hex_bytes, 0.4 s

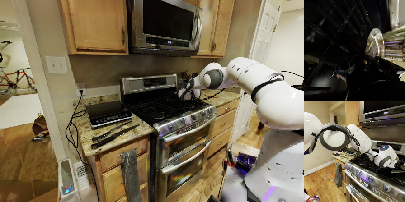R 342 393 1264, -4 67 74, 33 -69 65, 17. Camera 450, 0 32 95, 100 -1 0

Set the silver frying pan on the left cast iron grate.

7947D97947F58017FCFF4
